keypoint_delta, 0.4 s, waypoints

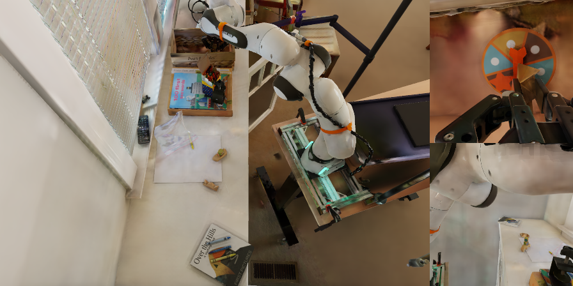R -9 1030 1048, -9 100 -1, 99 9 -8, 21. Camera 1080, 0 89 46, 100 0 0

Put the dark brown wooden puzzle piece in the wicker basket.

R501506502507499502467498505
